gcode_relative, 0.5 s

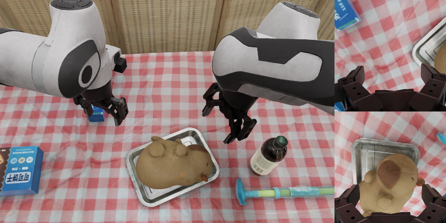R 474 -123 178, -21 29 -93, -83 -56 1, 85. L 494 175 165, -12 2 -99, -29 -96 2, 78. Camera 152 -11 775, 52 2 -85, 5 -100 0

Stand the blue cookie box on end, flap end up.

T1 G91 G1 X-0.2 Y0.7 Z-1.2 A0.0 B0.1 C0.2 S84.8
T2 G91 G1 X97.6 Y43.8 Z-9.9 A3.7 B8.3 C14.2 S78.0
